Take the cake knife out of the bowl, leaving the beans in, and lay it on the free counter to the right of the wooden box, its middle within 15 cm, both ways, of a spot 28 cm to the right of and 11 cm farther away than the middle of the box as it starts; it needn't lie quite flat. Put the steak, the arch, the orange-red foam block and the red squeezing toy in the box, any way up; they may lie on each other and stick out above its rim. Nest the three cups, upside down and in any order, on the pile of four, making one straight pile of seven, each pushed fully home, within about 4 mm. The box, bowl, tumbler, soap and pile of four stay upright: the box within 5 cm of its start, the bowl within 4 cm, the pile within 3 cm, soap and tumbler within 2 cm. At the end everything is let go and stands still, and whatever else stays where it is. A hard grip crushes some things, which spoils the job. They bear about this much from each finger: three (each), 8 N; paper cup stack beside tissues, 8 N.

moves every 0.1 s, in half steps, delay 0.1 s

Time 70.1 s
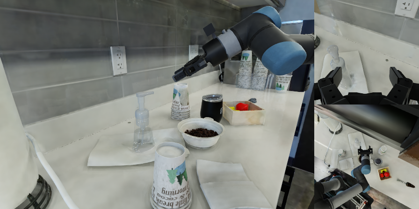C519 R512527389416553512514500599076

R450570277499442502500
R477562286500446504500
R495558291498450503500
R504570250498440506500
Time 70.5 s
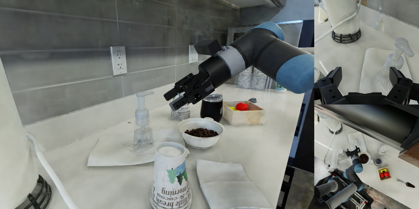C519 R505541343417552478475500597076

R512542339500462504500
R508518427501482503500
R502504482
hold
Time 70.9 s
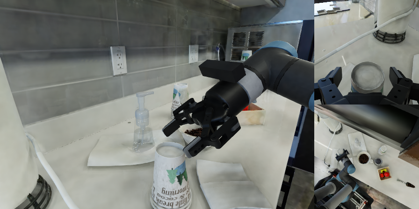C519 R507546323421550465459500591076

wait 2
R498500499
R489506498
R481512497
R470520495
R465524492
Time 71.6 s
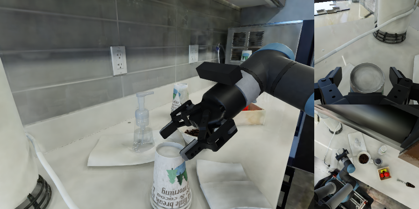C519 R504548323421550465459500591076

R463528488
R465526488
R473522487
R479514492
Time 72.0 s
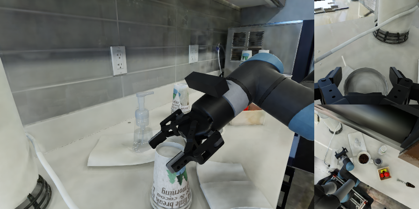C519 R498553320421550465459500591076

R490506496
R494500501
hold
hold
